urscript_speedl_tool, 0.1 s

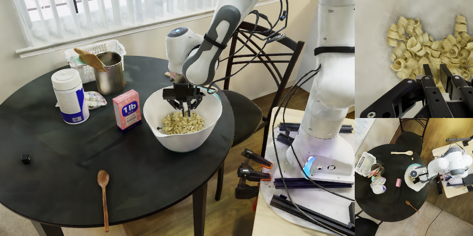R 32 742 912, 11 99 4, -99 10 8, 17. Camera 839, 0 64 77, 100 0 0

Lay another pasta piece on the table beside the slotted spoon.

speedl(in_tool([0.004, -0.001, 0.004, 0.00, 0.00, 0.00]), a=5)
rq_move(205)
